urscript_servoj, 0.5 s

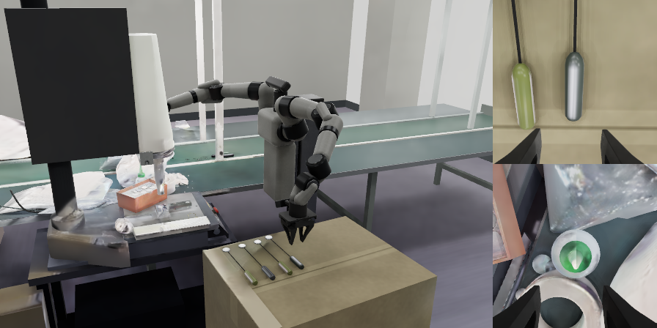R joints -78 49 -69 -69 78 53 -14, 594 -304 199, 40 14 -90, 32 -95 -1, 38. L joints -67 95 -78 -61 2 -41 -62, 261 627 174, 0 0 -100, -100 -8 0, 37. Torso joints 547. Base. Camera 840 1690 867, -34 -88 -34, -93 36 0
servoj([-1.3687, 0.8506, -1.2115, -1.2035, 1.3527, 0.9256, -0.2510]) # right
rq_move(147) # right
servoj([-1.1675, 1.6495, -1.3650, -1.0594, 0.0319, -0.7103, -1.0743]) # left
rq_move(149) # left
set_torso([0.547])
set_base([0.000, 0.000, 0.0000])

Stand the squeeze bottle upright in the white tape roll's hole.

servoj([-1.2868, 0.7656, -1.1850, -1.0976, 1.2795, 0.8826, -0.2809]) # right
rq_move(143) # right
rq_move(146) # left
set_base([0.000, 0.000, -0.0002])
